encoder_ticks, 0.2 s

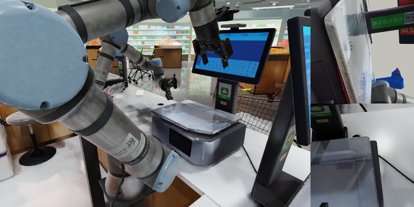R joints -73 -52 -112 -78 83 16, 363 -392 422, 48 1 -88, -2 -100 -2, 88. L joints -83 -119 -95 -132 27 84, 482 14 195, -32 -94 -11, -14 -7 99, 88. Camera -193 -830 522, 51 79 -35, 84 -55 -1
1221,1453,777,1156,2987,2233,88,1108,696,967,542,2351,3001,88

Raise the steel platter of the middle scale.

1221,1453,777,1156,2987,2233,88,1045,590,990,473,2279,3060,88
